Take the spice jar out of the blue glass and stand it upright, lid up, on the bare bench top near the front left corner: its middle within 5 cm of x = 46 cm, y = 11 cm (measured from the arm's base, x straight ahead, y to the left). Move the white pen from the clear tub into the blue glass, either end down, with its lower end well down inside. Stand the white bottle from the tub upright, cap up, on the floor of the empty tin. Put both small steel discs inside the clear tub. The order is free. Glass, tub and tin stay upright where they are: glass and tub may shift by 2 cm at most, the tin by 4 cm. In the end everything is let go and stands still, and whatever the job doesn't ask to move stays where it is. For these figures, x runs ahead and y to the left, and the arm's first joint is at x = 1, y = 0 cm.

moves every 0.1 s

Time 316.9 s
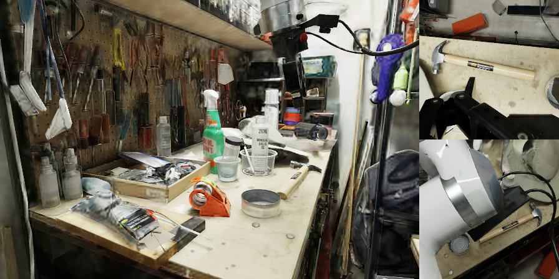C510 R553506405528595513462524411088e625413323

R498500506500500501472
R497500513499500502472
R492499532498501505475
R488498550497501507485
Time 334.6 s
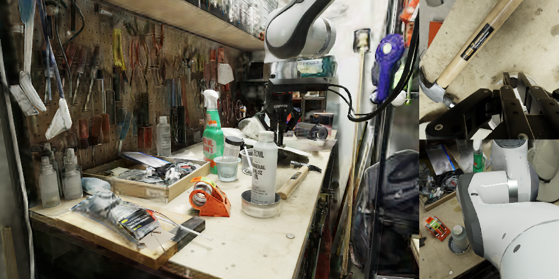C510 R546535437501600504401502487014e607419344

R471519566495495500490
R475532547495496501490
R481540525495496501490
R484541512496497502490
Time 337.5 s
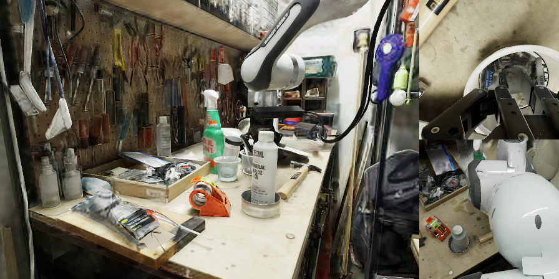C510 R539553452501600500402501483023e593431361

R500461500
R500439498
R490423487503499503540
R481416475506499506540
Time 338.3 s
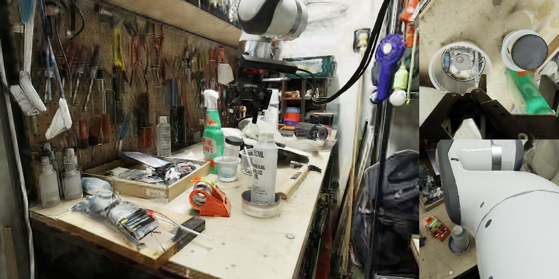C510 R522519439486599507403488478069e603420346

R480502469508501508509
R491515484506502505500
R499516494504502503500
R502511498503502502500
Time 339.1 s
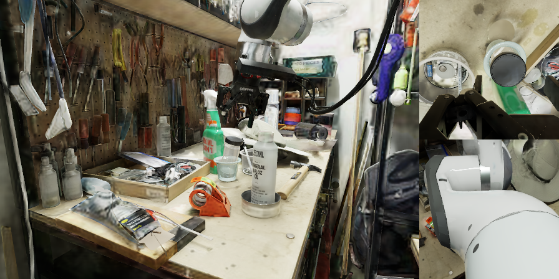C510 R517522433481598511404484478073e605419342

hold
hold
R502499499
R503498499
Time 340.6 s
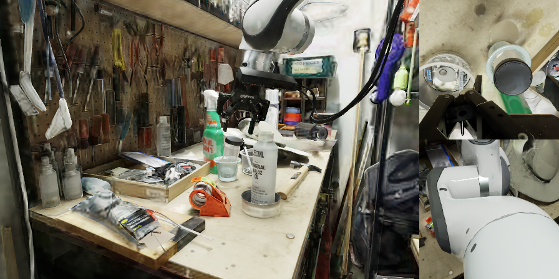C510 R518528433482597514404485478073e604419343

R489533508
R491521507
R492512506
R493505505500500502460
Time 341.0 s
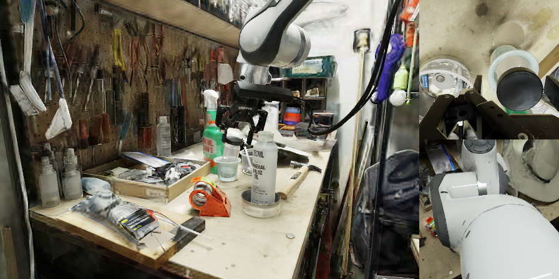C510 R517534434482597514403486478072e601421345

R493502504500500502460
R493503504500500502460
R494503503499500501460
R495504503499500501460
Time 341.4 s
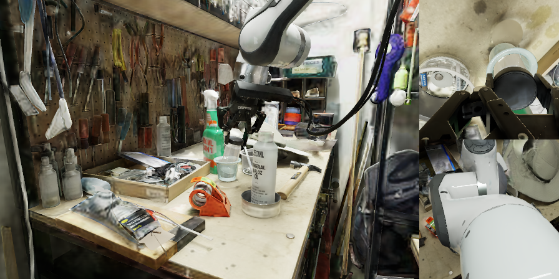C510 R516534434482597515403485478051e600421345

R495504503499500501460
R495497503499499501460
R496490504
R498470505
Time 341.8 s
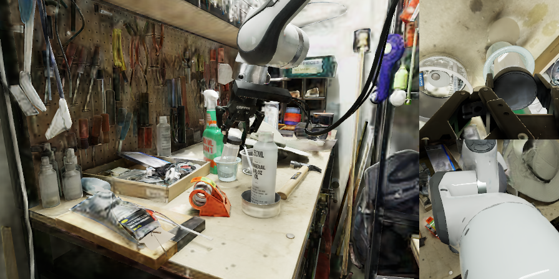C510 R515533435480597515404484479051e600421346

R499450505
R500440497499500499490
R503436489
R502452466498505497490
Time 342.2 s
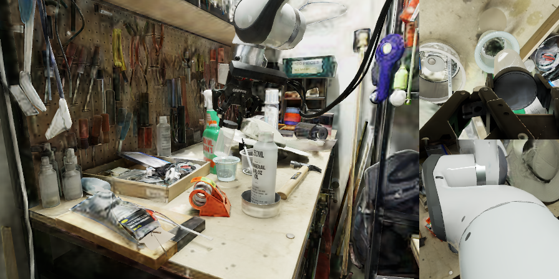C510 R512520436479597514404482479051e602420343

R500469446497509495490
R496487425496513493490
R496498412495515493490
R501503405495516492490
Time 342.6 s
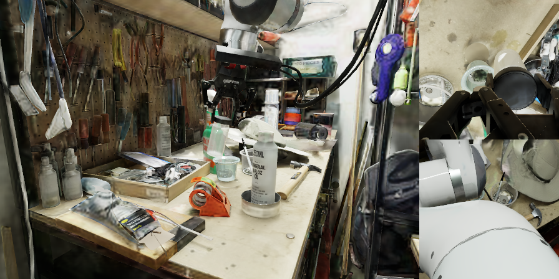C510 R506518415483598510402484491051e606417338

R507503405496517492490
R514502406497517492490
R518501408497518492490
R524500410497518492490
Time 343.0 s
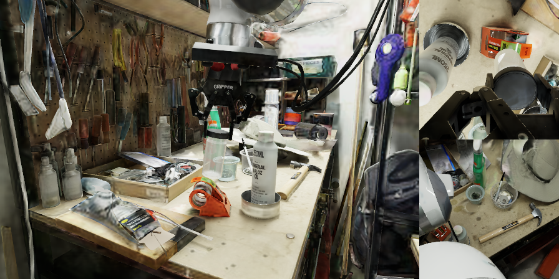C510 R502522386491599504401490507051e609416331

R527500411498518493490
R530504415498517493490
R531509418498517493490
R529523435498514494490
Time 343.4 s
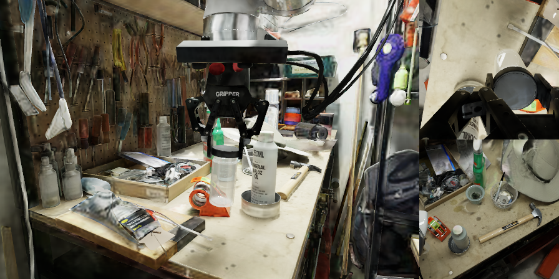C510 R505526359497600501403497523051e613414325

R526534452499512496490
R521534474500508498490
R514530489500506499490
R509517498500504500490
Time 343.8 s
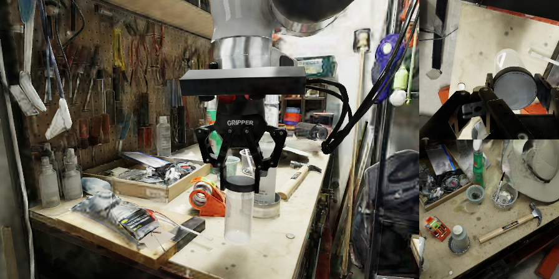C510 R510536349501600500404500529051e613414324

R505507500501503500490
R504500501
R504496501
R504496501
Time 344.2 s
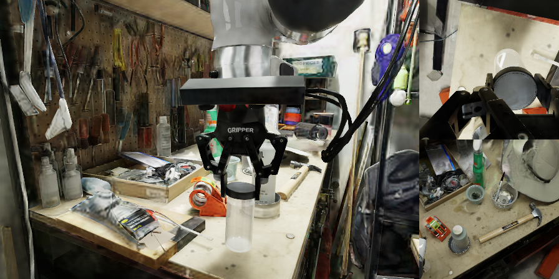C510 R510538349501600500404501530051e611415324

R504496501
R504496501
R504496501
R504496501
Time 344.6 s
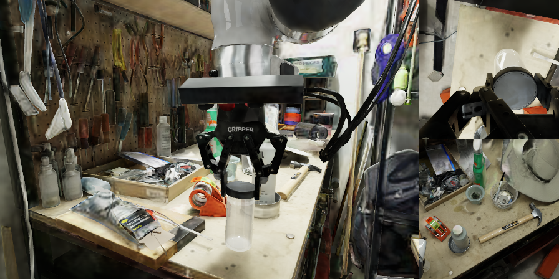C510 R510538349500600500405500531051e612415324

R504497501
R504498501
R503499502
R501500502
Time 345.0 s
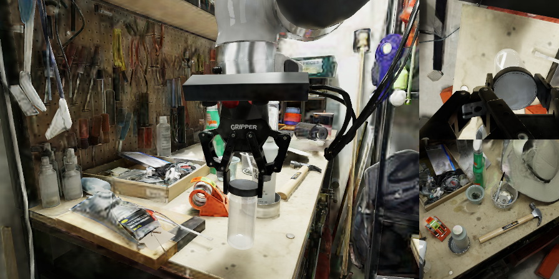C510 R511537349500600501405500531051e613414324

R500500502
hold
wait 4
R499504498500500498490
R498508497500500495490
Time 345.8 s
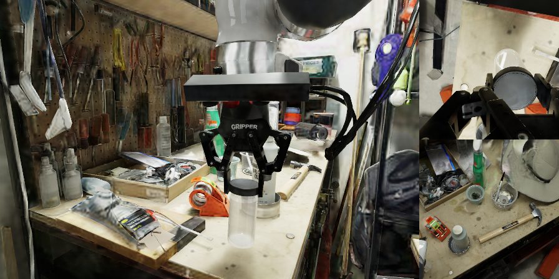C510 R511537350500600502405500531051e613414324

R498512497499500495490
R498515497499500494490
R497514498499500495490
R496511499499500496490
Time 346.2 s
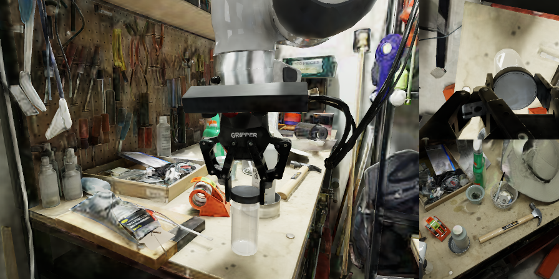C510 R512540349503600502405502531051e611415325

R496508498499500497490
R497508498499500497490
R497508498499500497522
R497508498499500497522
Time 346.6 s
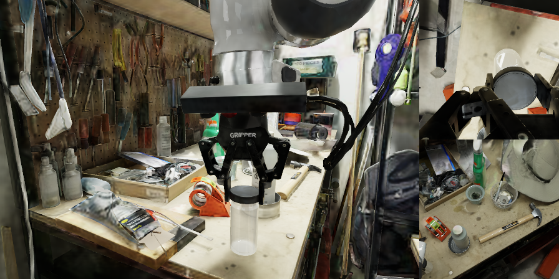C510 R511540349503600502405502531054e611415325

R497508498499500497522
R497507498499500498515
R497497499499500498506
R498486500
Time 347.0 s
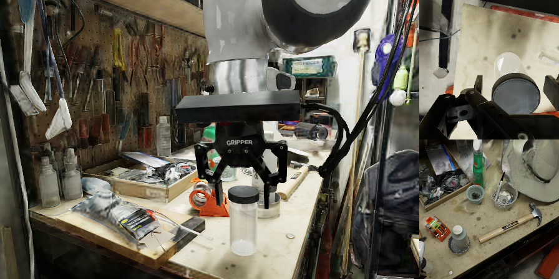C510 R511542349506600501405505531072e608415326

R501465501
R504449502
R518445506500500502460
R532447511500500504460
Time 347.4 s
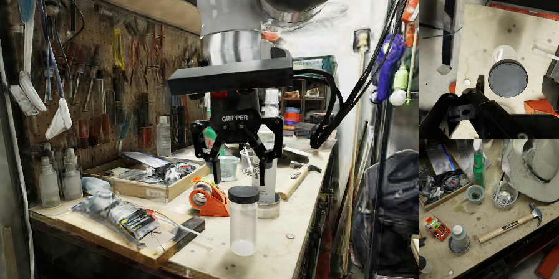C510 R510532350507600502405506532064e612415324

R553469518499500506463
R569491523498499507473
R569523520497499506483
R560545515497499507493
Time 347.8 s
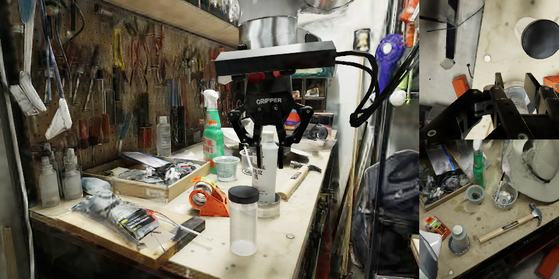C510 R526529358506600502405505532031e624413320

R539560506497499507500
R523567500498498506500
R512554497498499505500
R505541498498499504500
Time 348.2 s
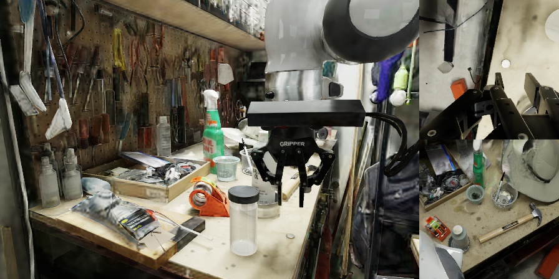C510 R533547358504600502405503532031e623413321

R501523500498499504500
R500510502499499504500
R500503502499499504500
R501499502499499504500
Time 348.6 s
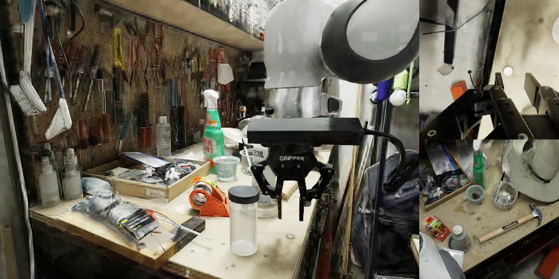C510 R533552358504600501405503532031e618414324

R501499502500499504500
R501499502500499504500
R502499501499500503500
R503499499
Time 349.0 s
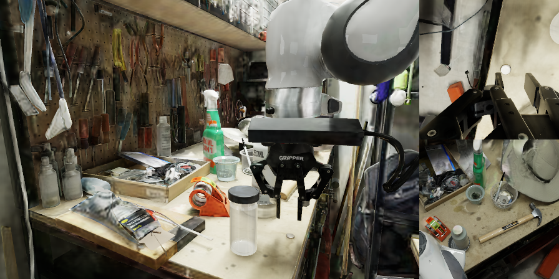C510 R533552359501600500405501531031e619414323

R503498499
R502497499
R502497499
R501498499
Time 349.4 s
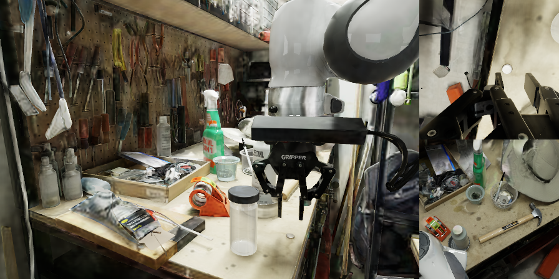C510 R533551359500600500405500531031e620414323

hold
hold
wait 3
R500511500
R500521499
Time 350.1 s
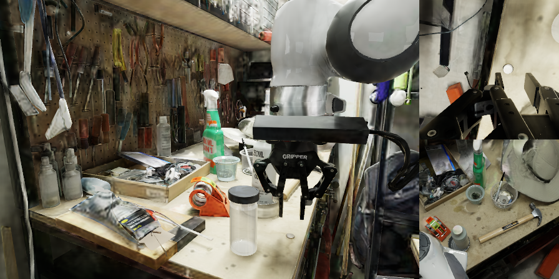C510 R534552359500600500405500531031e620414323

R499528499
R499532500
R498526501
R497520502
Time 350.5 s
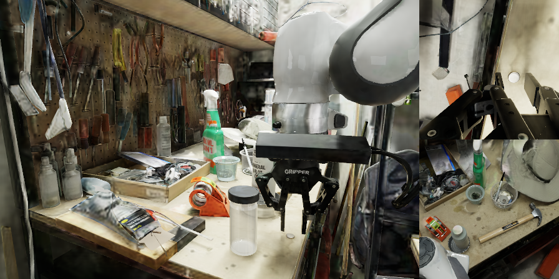C510 R535558358500600500405500531031e615414325

R496513502
R496509502
R496508502
R496507502
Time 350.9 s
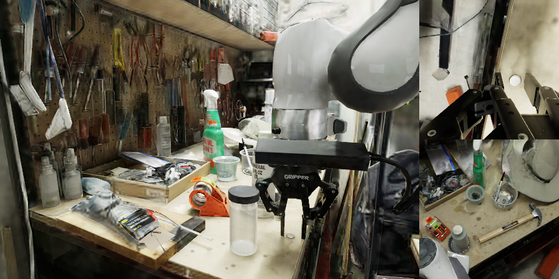C510 R535560358500600500405500531031e613414326

R496508502
R496508502
R496508502
R497507502
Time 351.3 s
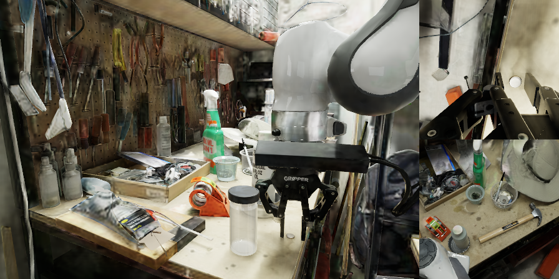C510 R534561358500600499405500531031e613415327

R497506502
R497505502
R497505502
R497505502
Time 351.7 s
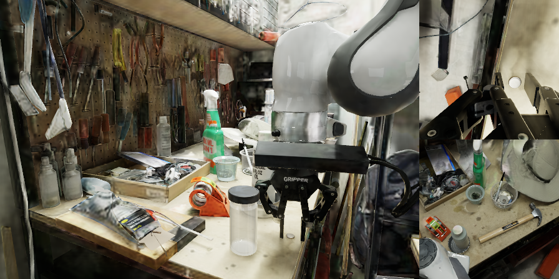C510 R534561358500600499405500531031e612415327

R497505502
R498505502
R499505501
R500500500500500500500
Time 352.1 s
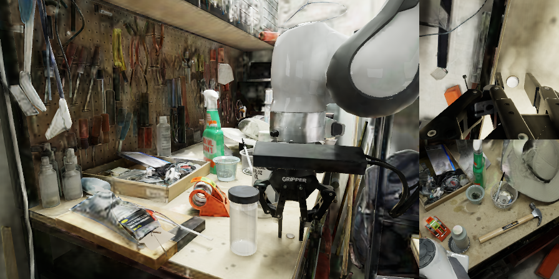C510 R534561358500600500405500531032e612415327

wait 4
R500499500
R500499500500500500468
R500499500500500500468
R501498500500500500471
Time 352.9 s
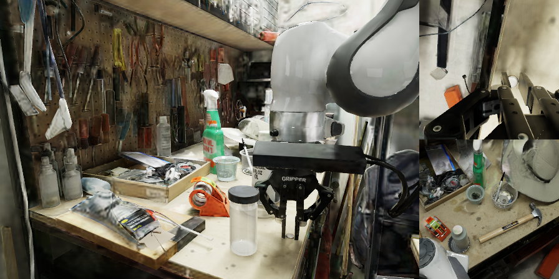C510 R533561358500600500405499531016e612415327

R502495499500500500482
R503485499500500500486
R503477499500500500486
R509457499500500500486
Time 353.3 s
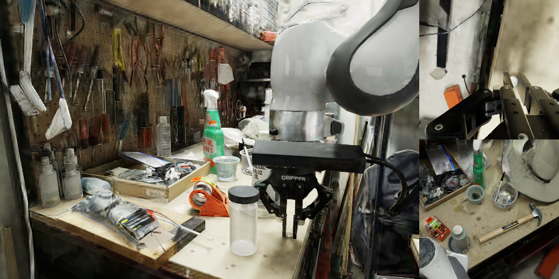C510 R533561359499600501405499531014e612415327

R517437498
R528422504
R537413509499499501490
R542429526499497502490
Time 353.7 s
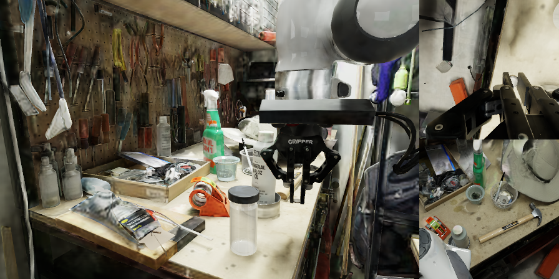C510 R538542362501600502405500532014e628414319

R542448540498495502490
R537473559498493501490
R532490572498492500490
R521499581497491499490
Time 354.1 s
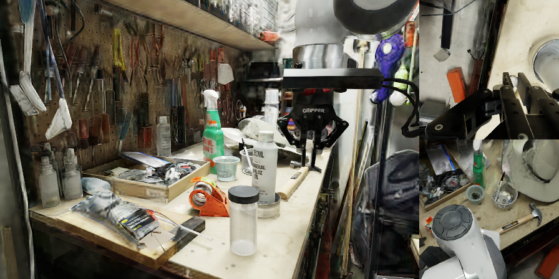C510 R549533381499600502404498528014e635414316

R509502587497491498490
R496504591498491498490
R487506594499491498490
R480507595499490499490
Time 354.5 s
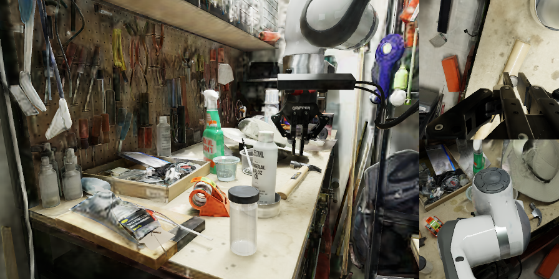C510 R551534407499600502402499521014e624414328

R476507596498490499490
R473506595498491500490
R471505595497491500490
R472503589497492500490
